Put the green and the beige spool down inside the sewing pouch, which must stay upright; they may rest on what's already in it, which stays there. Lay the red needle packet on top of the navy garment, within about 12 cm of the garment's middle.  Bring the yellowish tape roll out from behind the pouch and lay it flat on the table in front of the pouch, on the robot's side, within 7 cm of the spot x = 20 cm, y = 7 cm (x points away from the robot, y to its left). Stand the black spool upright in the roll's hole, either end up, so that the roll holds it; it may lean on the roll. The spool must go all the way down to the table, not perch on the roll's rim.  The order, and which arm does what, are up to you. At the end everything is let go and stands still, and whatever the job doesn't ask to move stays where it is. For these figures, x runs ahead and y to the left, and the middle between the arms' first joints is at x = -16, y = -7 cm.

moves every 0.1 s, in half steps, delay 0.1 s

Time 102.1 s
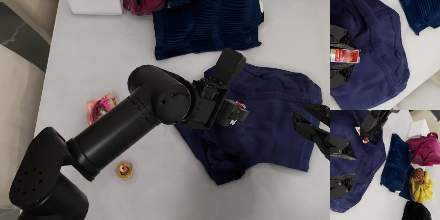C572 R581698315462558572588501547030e647654196 L550719322550582527576473442029e458648256

L499510496
L500506498
L500506498
L500504498
L500504498
L500504498
L500504498
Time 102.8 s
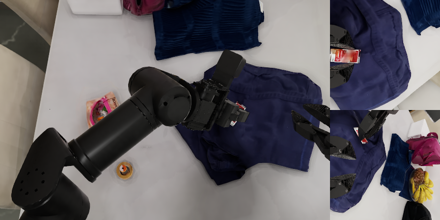C572 R581698315462558572588501547030e647654196 L550720321550582527577473442029e458649256

hold
hold
hold
L500500500500500500517
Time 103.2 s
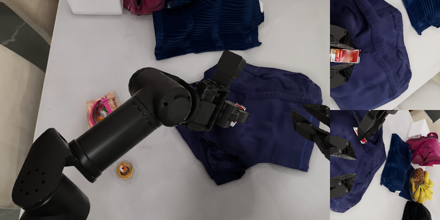C572 R581698315462558572588501547030e647654196 L550720321550582527577473442029e458649256

L500500500500500500517
L500500500500500500514
L500500500500500500506
L498484500
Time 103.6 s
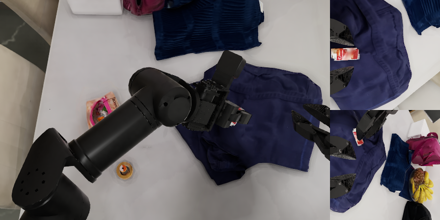C572 R581698315462558572588501547030e647654196 L550720321550582527577473442044e457649256

L498468500
L489442492505498495500
L480428483509496493500
L467434465514496490500
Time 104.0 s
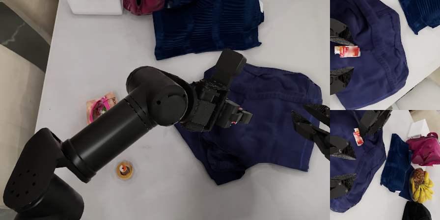C572 R581698315462558572588501547030e647654196 L548711319551581530577473443045e452649254

L465440452516496488500
L468458457509496491500e429514461
L481468469507498493500
L490482486
